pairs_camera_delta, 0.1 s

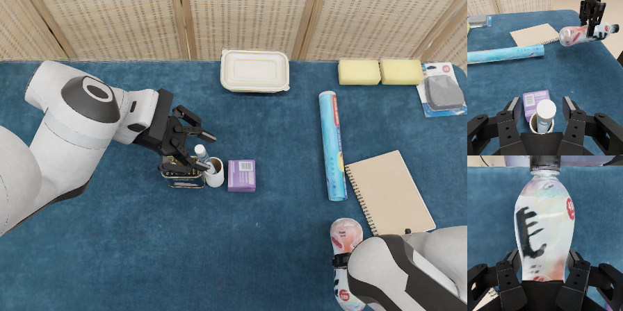R 248 230 738, -28 32 91, -96 -18 -23, 58. L -58 -7 728, 77 34 54, -17 92 -35, 53. Camera 862, 1 -36 -93

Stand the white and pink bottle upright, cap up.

R: position x=+23 y=+1 z=-9 rotation rx=-13.8 ry=+3.5 rz=-9.0 grip=-40 | L: position x=-15 y=-7 z=-11 rotation rx=+0.1 ry=-0.1 rz=+0.1 grip=+7
